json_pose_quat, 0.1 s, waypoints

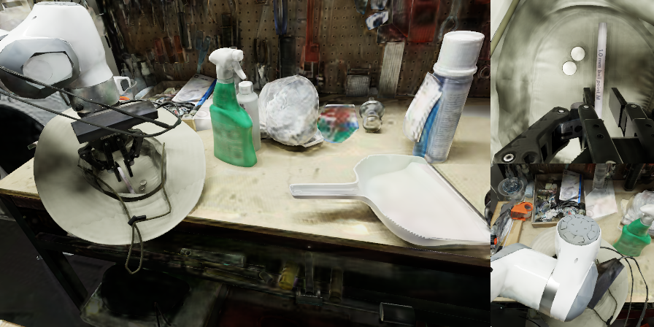R 435 -154 36, 0 0 -100, -77 64 0, 23. Camera -21 -613 430, 77 28 -57, 28 -95 -9
{"arm": {"position": [0.435, -0.154, 0.036], "rotation": [0.001, 0.424, -0.905, 0.000], "gripper": 0.023}}

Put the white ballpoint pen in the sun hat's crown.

{"arm": {"position": [0.440, -0.150, 0.055], "rotation": [-0.002, 0.415, -0.910, -0.001]}}
